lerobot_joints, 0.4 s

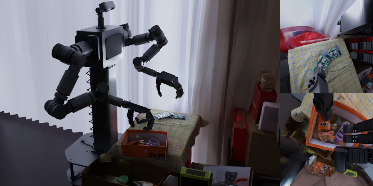R joints -107 60 -139 136 137 47 26, 369 -295 127, -5 -24 -97, -99 9 3, 49, tips -60 -62 140, -70 -118 137, -47 -137 136, -6 -90 63. L joints -17 103 -149 120 -25 -104 58, 416 183 169, -10 -2 -99, 97 24 -10, 98, tips -59 61 142, -81 169 130, -60 196 128, -11 105 32. Camera 907 -1738 897, -32 88 -34, 94 35 0
{"right_j1.pos": -107.4, "right_j2.pos": 59.5, "right_j3.pos": -138.6, "right_j4.pos": 135.9, "right_j5.pos": 137.2, "right_j6.pos": 47.4, "right_j7.pos": 25.7, "right_grip.pos": 39, "right_thumb_x.pos": -60.1, "right_thumb_y.pos": -62.2, "right_thumb_z.pos": 139.7, "right_index_x.pos": -70.5, "right_index_y.pos": -117.9, "right_index_z.pos": 137.3, "right_middle_x.pos": -47.0, "right_middle_y.pos": -136.7, "right_middle_z.pos": 136.3, "right_ring_x.pos": -5.7, "right_ring_y.pos": -89.8, "right_ring_z.pos": 63.2, "left_j1.pos": -17.0, "left_j2.pos": 103.4, "left_j3.pos": -149.5, "left_j4.pos": 120.5, "left_j5.pos": -25.4, "left_j6.pos": -104.2, "left_j7.pos": 58.3, "left_grip.pos": 76, "left_thumb_x.pos": -59.4, "left_thumb_y.pos": 60.7, "left_thumb_z.pos": 142.2, "left_index_x.pos": -81.1, "left_index_y.pos": 169.2, "left_index_z.pos": 130.4, "left_middle_x.pos": -59.6, "left_middle_y.pos": 195.6, "left_middle_z.pos": 127.9, "left_ring_x.pos": -11.4, "left_ring_y.pos": 105.1, "left_ring_z.pos": 31.6}

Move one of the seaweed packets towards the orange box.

{"right_j1.pos": -107.3, "right_j2.pos": 59.1, "right_j3.pos": -138.7, "right_j4.pos": 135.8, "right_j5.pos": 136.7, "right_j6.pos": 47.1, "right_j7.pos": 26.3, "right_grip.pos": 41, "right_thumb_x.pos": -60.2, "right_thumb_y.pos": -62.5, "right_thumb_z.pos": 139.5, "right_index_x.pos": -70.2, "right_index_y.pos": -117.2, "right_index_z.pos": 137.0, "right_middle_x.pos": -46.6, "right_middle_y.pos": -136.1, "right_middle_z.pos": 135.9, "right_ring_x.pos": -5.6, "right_ring_y.pos": -90.0, "right_ring_z.pos": 63.9, "left_j1.pos": -16.8, "left_j2.pos": 103.7, "left_j3.pos": -148.8, "left_j4.pos": 120.3, "left_j5.pos": -25.0, "left_j6.pos": -104.1, "left_j7.pos": 57.9, "left_grip.pos": 76, "left_thumb_x.pos": -59.4, "left_thumb_y.pos": 60.8, "left_thumb_z.pos": 142.1, "left_index_x.pos": -80.7, "left_index_y.pos": 168.4, "left_index_z.pos": 130.4, "left_middle_x.pos": -59.5, "left_middle_y.pos": 195.4, "left_middle_z.pos": 128.0, "left_ring_x.pos": -11.3, "left_ring_y.pos": 105.1, "left_ring_z.pos": 32.2}
